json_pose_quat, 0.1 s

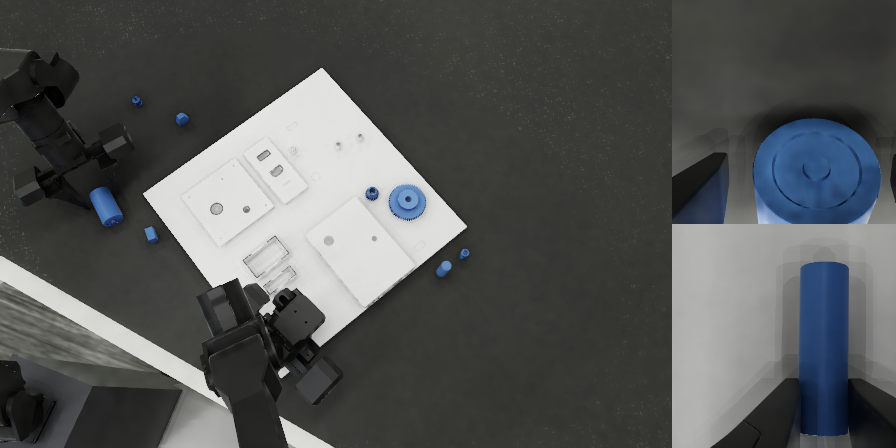R 253 -94 23, 40 -18 -90, -42 -91 0, 11. L 347 299 20, -31 -39 -87, 78 -63 0, 48. Camera 185 -180 897, 27 11 -96, 34 -94 -1
{"right": {"position": [0.253, -0.094, 0.023], "rotation": [0.048, 0.952, -0.210, 0.219], "gripper": 0.011}, "left": {"position": [0.347, 0.299, 0.020], "rotation": [0.111, 0.873, 0.416, -0.231], "gripper": 0.048}}

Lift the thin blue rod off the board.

{"right": {"rotation": [0.047, 0.951, -0.211, 0.220], "gripper": 0.005}, "left": {"position": [0.346, 0.298, 0.020], "rotation": [0.112, 0.871, 0.416, -0.235], "gripper": 0.045}}
